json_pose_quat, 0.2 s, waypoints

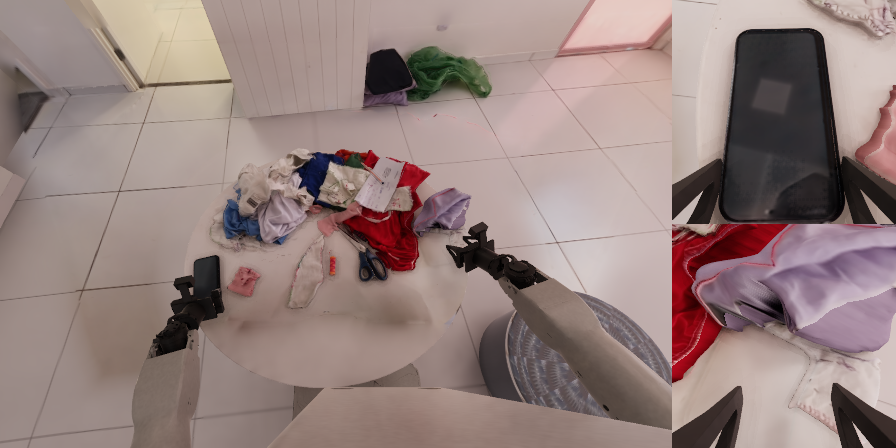R 508 -306 58, 72 35 -61, 43 -90 -1, 61. L 361 473 21, 68 14 -72, 21 -98 1, 83. Base. Head 0 62. Camera 162 60 845, 47 2 -88, 0 -100 -2
{"right": {"position": [0.508, -0.306, 0.058], "rotation": [0.102, -0.874, -0.198, -0.432], "gripper": 0.061}, "left": {"position": [0.361, 0.473, 0.021], "rotation": [0.036, -0.922, -0.100, -0.372], "gripper": 0.083}, "base": [0.000, 0.000, 0.000], "head": [0.000, 1.081]}

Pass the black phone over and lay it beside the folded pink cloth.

{"right": {"position": [0.508, -0.307, 0.058], "rotation": [0.103, -0.873, -0.198, -0.432], "gripper": 0.062}, "left": {"position": [0.363, 0.477, 0.015], "gripper": 0.072}}
